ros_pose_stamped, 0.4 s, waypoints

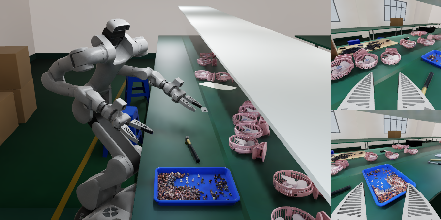R 363 -247 204, 92 6 -38, 7 -100 1, 111. L 348 288 185, 92 -1 -40, -2 -100 -1, 65. Base. Camera 1231 -1356 847, -52 78 -34, 83 56 0
right_pose: {position: {x: 0.3628, y: -0.2468, z: 0.2039}, orientation: {x: -0.830, y: -0.029, z: -0.556, w: 0.015}}
right_gripper: {position: 0.1111}
left_pose: {position: {x: 0.3479, y: 0.2884, z: 0.1853}, orientation: {x: -0.837, y: 0.010, z: -0.546, w: 0.001}}
left_gripper: {position: 0.0654}
base: {forward: 0.0000, left: 0.0000, turn_left: 0.000}

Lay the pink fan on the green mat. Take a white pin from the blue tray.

right_pose: {position: {x: 0.3850, y: -0.2439, z: 0.1889}, orientation: {x: -0.845, y: -0.062, z: -0.531, w: 0.024}}
right_gripper: {position: 0.0964}
left_pose: {position: {x: 0.3726, y: 0.3412, z: 0.1753}, orientation: {x: -0.836, y: 0.004, z: -0.549, w: 0.000}}
left_gripper: {position: 0.0162}
base: {forward: -0.0002, left: 0.0000, turn_left: 0.000}
